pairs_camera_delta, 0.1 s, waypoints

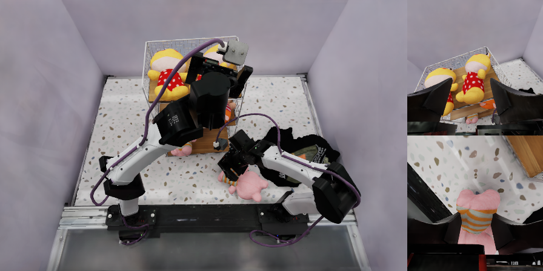R 117 155 952, -44 35 83, 56 -61 56, 61. L 31 -179 601, 12 -86 49, 96 22 15, 88. Camera 980, -1 -47 -88

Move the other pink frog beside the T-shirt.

R: position x=+0 y=-3 z=+8 rotation rx=+1.5 ry=-1.2 rz=+0.4 grip=-40 | L: position x=+0 y=+0 z=+0 rotation rx=+0.1 ry=+0.4 rz=+0.0 grip=+1
